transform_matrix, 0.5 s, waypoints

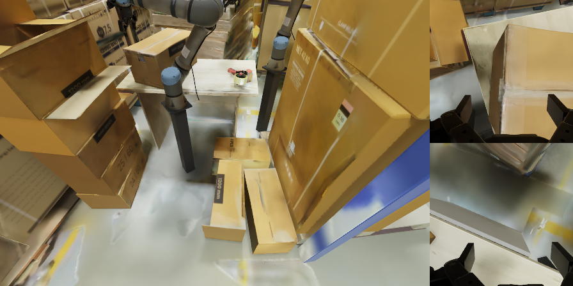R 475 -318 360, 26 1 -97, -28 -96 -9, 88. L 355 563 378, 33 1 -94, 56 -80 19, 88. Camera -1054 850 745, 58 -37 -72, -56 -83 -2
right matrix: 0.925 -0.279 0.257 0.475 -0.292 -0.956 0.013 -0.318 0.242 -0.087 -0.966 0.360; gripper: 0.088
left matrix: 0.756 0.563 0.333 0.355 0.593 -0.805 0.013 0.563 0.276 0.188 -0.943 0.378; gripper: 0.088

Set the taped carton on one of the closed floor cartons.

right matrix: 0.823 -0.565 0.058 0.560 -0.568 -0.818 0.084 -0.147 0.000 -0.103 -0.995 0.319
left matrix: 0.304 0.928 0.215 0.345 0.953 -0.297 -0.067 0.584 0.002 0.225 -0.974 0.341
